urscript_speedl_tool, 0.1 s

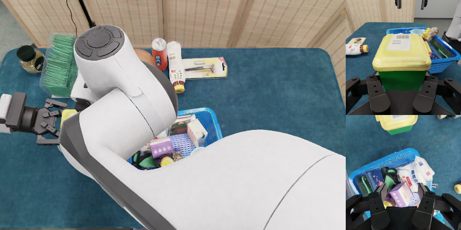R -118 589 221, -5 100 1, 21 0 98, 55. L -295 675 243, 92 40 -1, -1 0 -100, 57. Camera 854, 0 92 38, 100 0 0

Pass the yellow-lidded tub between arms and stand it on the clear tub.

speedl(in_tool([-0.268, -0.075, 0.033, 0.09, -0.29, 1.04]), a=5) # right
rq_move(90) # right
speedl(in_tool([-0.170, 0.032, -0.151, 0.00, -0.03, 0.01]), a=5) # left
rq_move(153) # left
